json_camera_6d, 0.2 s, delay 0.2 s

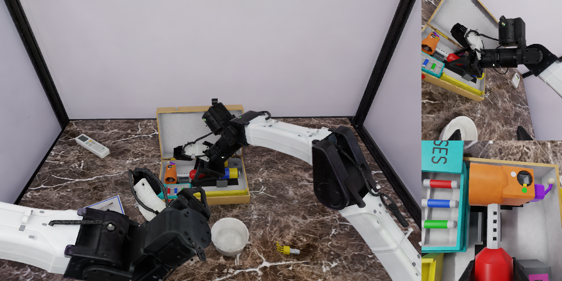R -39 100 843, -56 59 58, -5 -73 69, 31. L -37 118 561, 28 -32 90, 65 -63 -43, 53. Camera 663, -1 -76 -65
{"right": {"position": [-0.039, 0.100, 0.843], "rotation": [-0.825, -0.360, -0.437, -0.046, -0.726, 0.686], "gripper": 0.031}, "left": {"position": [-0.037, 0.118, 0.561], "rotation": [-0.705, -0.709, -0.034, 0.651, -0.626, -0.429], "gripper": 0.053}}

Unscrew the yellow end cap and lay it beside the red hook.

{"right": {"position": [-0.036, 0.074, 0.817], "rotation": [-0.803, -0.532, -0.270, 0.174, -0.641, 0.747], "gripper": 0.017}, "left": {"position": [-0.040, 0.115, 0.563], "rotation": [-0.709, -0.705, -0.019, 0.645, -0.638, -0.421], "gripper": 0.053}}
